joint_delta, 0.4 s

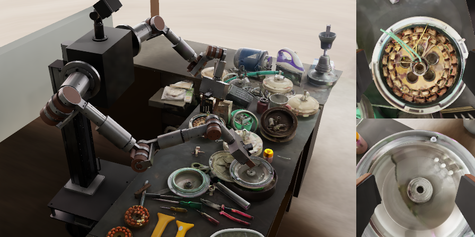R joints -45 92 83 -65 9 71 -5, 704 -91 165, 57 27 -77, 43 -90 -1, 64. L joints -120 -62 123 -116 -64 102 43, 412 261 171, -12 -39 -91, -94 34 -2, 72. Camera 872 -1471 1313, -28 77 -56, 94 34 0

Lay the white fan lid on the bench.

R495498508535511459488498
